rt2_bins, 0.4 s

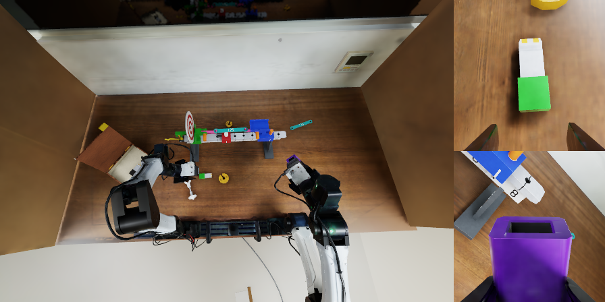R 213 -245 248, 85 0 -52, 37 -72 59, 38. L 244 183 54, 2 -63 -78, -100 -2 0, 41. Camera 40 22 909, 35 0 -94, -3 -100 -1

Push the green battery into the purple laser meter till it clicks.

0 128 128 128 128 128 128 185 128 124 123 128 128 132 144
